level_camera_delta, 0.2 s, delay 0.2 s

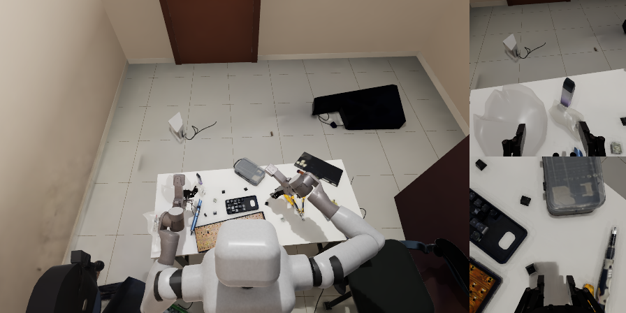R 172 1213 560, -32 90 29, 70 2 71, 29. L -265 1165 569, 3 57 82, 100 1 -4, 70. Camera 1296, -2 84 54, 100 2 0

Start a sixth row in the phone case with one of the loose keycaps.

R488514490488474480499
